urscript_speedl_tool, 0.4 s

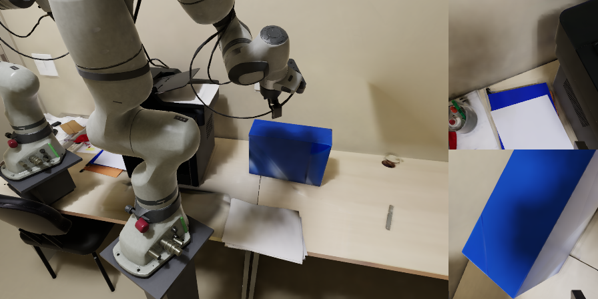R 176 415 850, 16 84 52, 26 47 -84, 88. L -613 252 1154, 24 88 40, 84 2 -54, 88. Camera 841, 0 58 81, 100 0 0

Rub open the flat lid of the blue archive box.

speedl(in_tool([0.051, 0.010, 0.119, 0.08, 0.01, 0.47]), a=5) # right
rq_move(1) # right
speedl(in_tool([0.000, 0.000, 0.000, 0.00, 0.00, 0.00]), a=5) # left
rq_move(1) # left
